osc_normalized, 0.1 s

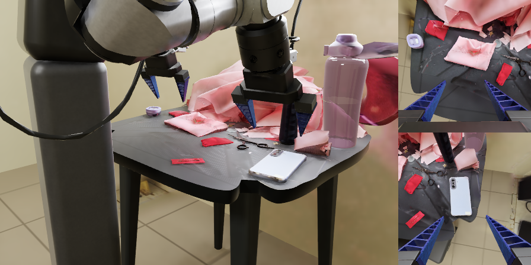R 311 -254 120, 44 21 -87, 42 -91 0, 103. L 269 169 116, 34 15 -93, 42 -91 1, 97. Camera -194 -793 330, 48 82 -29, 86 -51 0

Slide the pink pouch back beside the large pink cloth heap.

[0.000, 0.000, 0.000, 0.000, 0.000, 0.000, -1.00, -0.014, 0.024, 0.021, 0.020, -0.037, -0.033, -0.88]
